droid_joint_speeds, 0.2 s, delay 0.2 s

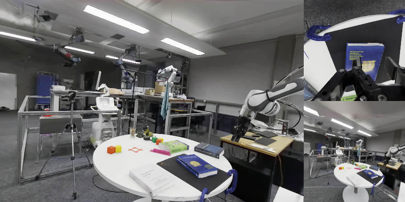R joints -3 -32 -18 -157 4 137 -9, 389 -108 289, 24 13 -96, 20 96 18, 45. Camera 64 945 563, 74 -67 -7, -67 -74 8

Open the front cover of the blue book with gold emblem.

[0.31, 0.35, -0.36, 0.10, 0.50, 0.24, -0.46, 0.48]
